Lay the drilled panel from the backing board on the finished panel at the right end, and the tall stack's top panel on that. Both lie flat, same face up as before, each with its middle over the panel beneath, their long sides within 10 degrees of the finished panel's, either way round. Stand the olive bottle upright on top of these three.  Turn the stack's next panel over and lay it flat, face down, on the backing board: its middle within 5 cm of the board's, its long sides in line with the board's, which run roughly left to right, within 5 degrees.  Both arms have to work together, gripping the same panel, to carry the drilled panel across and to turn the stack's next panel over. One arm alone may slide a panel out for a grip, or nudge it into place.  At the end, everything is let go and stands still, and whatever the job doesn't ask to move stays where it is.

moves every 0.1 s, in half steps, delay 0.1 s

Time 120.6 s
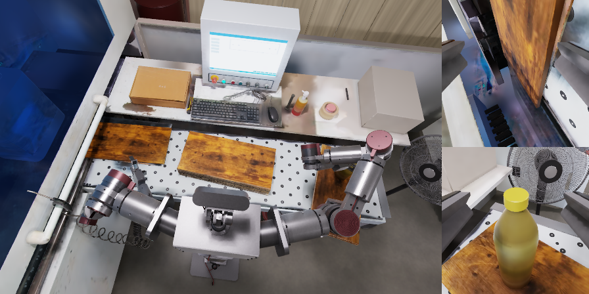C563 R677764375588538530533500406074e647689346 L366824394447531579486588456070e353779320

hold
hold
hold
hold
hold
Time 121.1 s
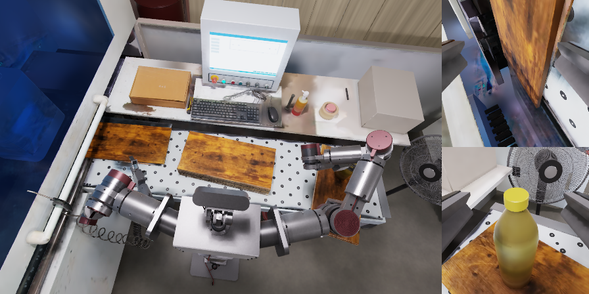C563 R677764375588538531533500406074e647689346 L366824394447531579486588456070e353779320

hold
hold
hold
hold
hold
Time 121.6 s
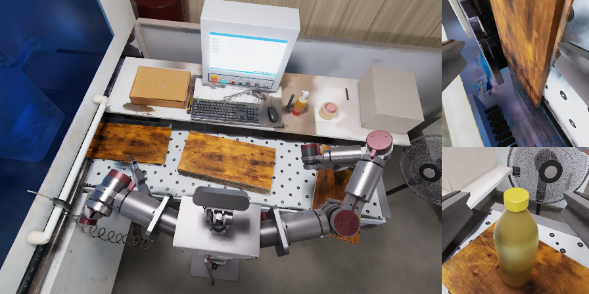C563 R677764375588538531533500406074e647689346 L366824394447531579486588456070e353779320

done
